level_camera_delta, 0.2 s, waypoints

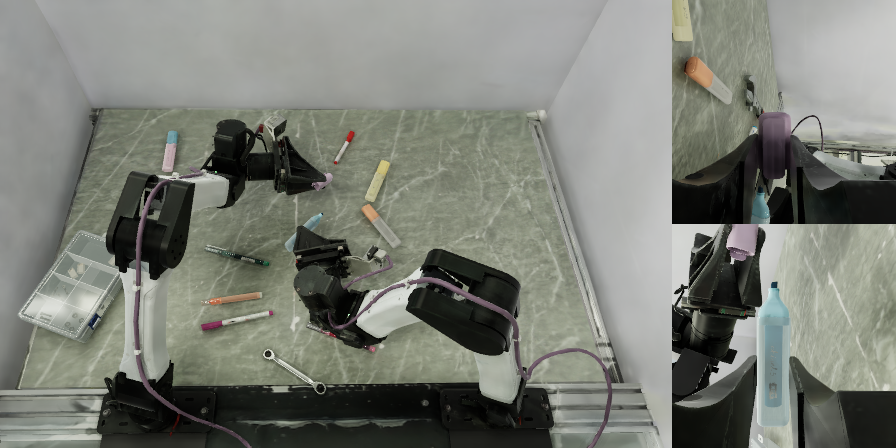R -35 846 491, -3 15 99, 26 96 -13, 23. L -14 822 612, 98 13 17, 15 -99 -8, 23. Camera 950, 2 85 52, 100 -3 0

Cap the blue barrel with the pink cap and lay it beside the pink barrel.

R485464510512505523477 L505486487495506489477
